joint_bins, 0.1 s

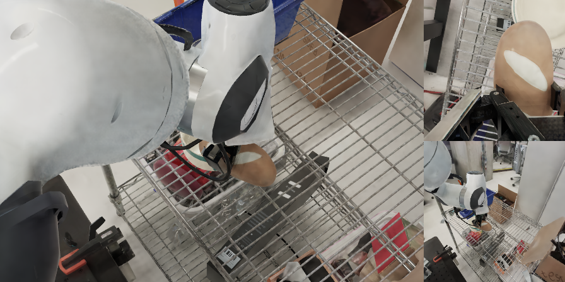R joints -17 31 30 -118 -28 143 100, 582 129 127, 3 -2 -100, 93 37 2, 50. Camera 301 -232 892, 29 45 -85, 84 -54 0

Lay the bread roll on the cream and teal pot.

134 131 127 133 127 126 132 29
